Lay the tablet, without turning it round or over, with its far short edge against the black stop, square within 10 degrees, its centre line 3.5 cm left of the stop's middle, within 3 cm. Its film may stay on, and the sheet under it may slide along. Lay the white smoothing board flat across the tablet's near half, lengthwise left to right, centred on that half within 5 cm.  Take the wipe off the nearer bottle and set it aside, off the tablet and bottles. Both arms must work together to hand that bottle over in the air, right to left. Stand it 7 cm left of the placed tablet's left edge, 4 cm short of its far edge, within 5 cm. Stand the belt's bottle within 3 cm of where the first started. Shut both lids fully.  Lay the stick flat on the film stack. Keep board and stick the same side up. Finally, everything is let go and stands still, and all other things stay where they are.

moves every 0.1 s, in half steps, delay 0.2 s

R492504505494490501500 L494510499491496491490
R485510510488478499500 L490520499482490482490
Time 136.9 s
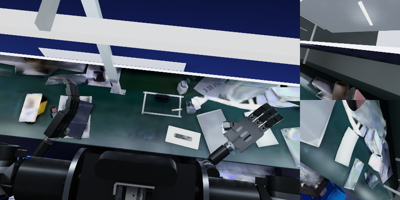C569 R621782321510533594599501489117e615778213 L380784346506561579495579439122e313750242

R479516512480466498491 L484532498473484473487e520508458
R472520517474456499491 L479544494464480465485e521506450
R479514512482468498500 L483532494473486477500
R491508507490482497500e522488482 L492518497484492486500
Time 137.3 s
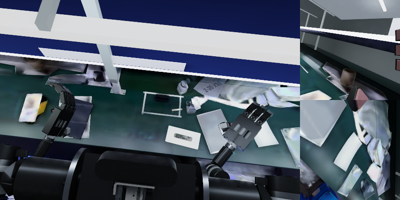C569 R615786324486548587599501515108e622776210 L377791346512574566518563425098e315751237

R485510512488476497500e526486483 L486526497478490484488
R481514512483470496500 L481534496470488481488
R485512510487474493500 L486526497476490486500
R487508511491478495500 L490518499483494490500e508498481
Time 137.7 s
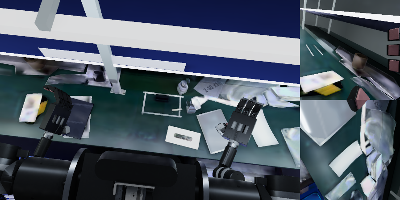C569 R612788326473556579595501531108e631773207 L374796345516582555529549418085e316750233

R485510512489478495493 L486528497477492488486e504496483
R485512512489474493493e534484501 L479538494470488485486
R485512514491474493500e534484501 L484528498477492488500
R485514512491476493500 L488518501483494492500
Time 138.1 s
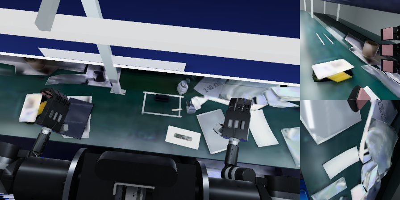C569 R607791329460565565586500552102e642770210 L370804344522590537540526412072e316749232

R483510512493476493500 L486526499477492490487
R485510512495476492500 L482534498471490489487
R485512514495474492500 L484526502477490488500
R483514514495472492500e536480516 L488520503483490492500
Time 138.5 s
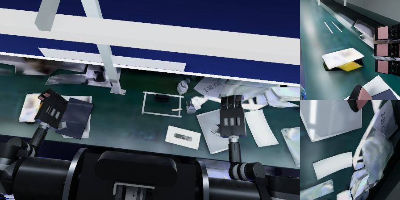C569 R602794331452570553574500567101e651766212 L367811343527594521547506412058e312747239

R483514514497474492495e529482511 L486526499477488490488e479486554
R485514514497478494495 L486530499472488485488e473478565
R483512514499476494500 L484520506479490488500
R483514514500474496500 L486518503481488492500
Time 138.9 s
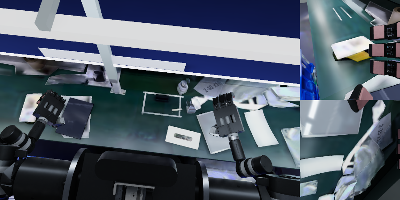C569 R598797334447574541560498580096e659762216 L365816343533594509554489416045e309745247

R484516516500474498500 L486524501476484486490
R482514518502474498500e525482524 L486528499472482483490e483478554
R483514514502478498493e518488518 L486522501478486486500e481476552
R485514512502480502493 L487510507485490491500
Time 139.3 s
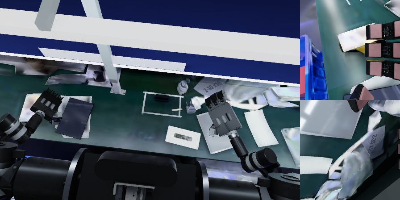C569 R593801337441576528540497592096e667756223 L362823341544589493561464429035e306742256

R478518516503474506500 L484524502472478481490
R474522521503470508500 L482538500461466470490
R478520522505472510500 L492542501467470475495e499492546
R480520520505476512500 L506546499474474479494e503496546
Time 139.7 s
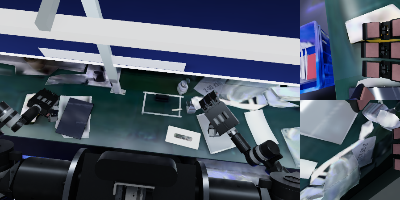C569 R588804340434573519523496597089e670754227 L358828342556581484564445446024e304740264

R489512511501488506500 L514538503487488489500
R500502504 L530534499
R500500500 L520520498
L506504499
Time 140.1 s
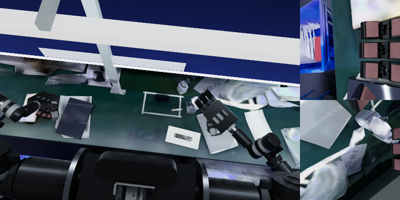C569 R584807343428568511510495599089e670755232 L361838341568571482562430464018e306740271

hold
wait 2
L504518500
L510538499500498500500
L508538497
